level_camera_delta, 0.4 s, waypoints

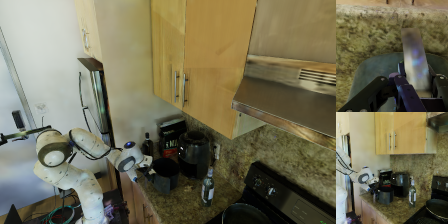R -140 933 917, 25 95 17, -55 0 84, 32. Camera 1056, 0 42 91, 100 0 0

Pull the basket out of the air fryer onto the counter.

R505497502501500499538
